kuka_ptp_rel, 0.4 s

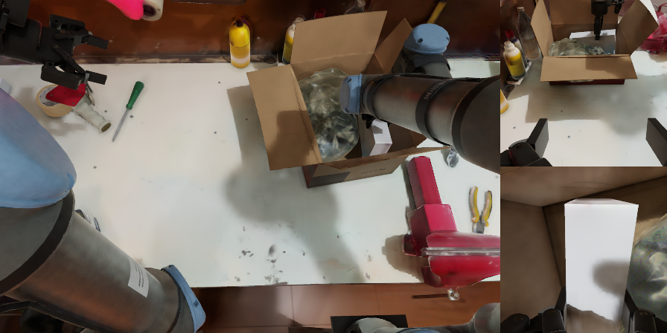R joints -88 -118 -108 -44 88 -175, 577 -381 138, -1 -4 -100, 7 100 -4, 46. L joints -52 -102 -92 -114 43 -223, 544 272 419, 12 -84 -53, -99 -13 0, 87. Camera 72 8 908, 44 -3 -90, -2 -100 2

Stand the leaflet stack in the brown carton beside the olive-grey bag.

R: PTP_REL {A1 1.13, A2 -1.94, A3 -0.87, A4 2.72, A5 -1.63, A6 1.14}
R: GRIP(4.8)
L: GRIP(87.6)
